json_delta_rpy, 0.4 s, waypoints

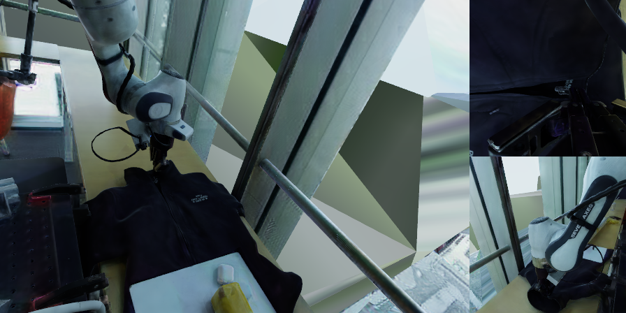R 586 287 54, 0 1 -100, 0 100 1, 5. Camera 305 -414 608, 56 67 -48, 82 -49 29

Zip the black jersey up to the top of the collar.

{"arm": {"position": {"x": 0.9, "y": 23.4, "z": 4.0}, "rotation": {"roll": -0.6, "pitch": 0.4, "yaw": 0.9}, "grip": 0.00}}
